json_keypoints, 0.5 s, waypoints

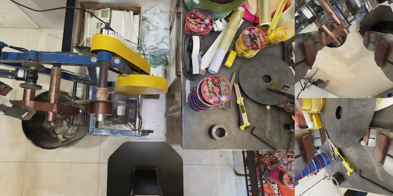R 483 -490 57, 44 48 -76, -51 -56 -66, 101. L 440 426 160, -8 -3 -100, -67 -74 8, 102. Camera 364 19 838, 13 -2 -99, 0 -100 2
{"right": {"points": [430.3, -548.0, 147.3, 514.1, -456.2, 96.3, 452.3, -523.6, 17.1]}, "left": {"points": [450.2, 429.1, 279.4, 399.4, 380.6, 164.5, 481.3, 470.5, 155.1]}}

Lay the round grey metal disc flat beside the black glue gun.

{"right": {"points": [419.4, -552.2, 145.8, 503.2, -460.2, 95.4, 441.8, -526.8, 15.9]}, "left": {"points": [450.4, 426.7, 279.3, 399.6, 378.1, 164.5, 481.6, 468.0, 155.0]}}
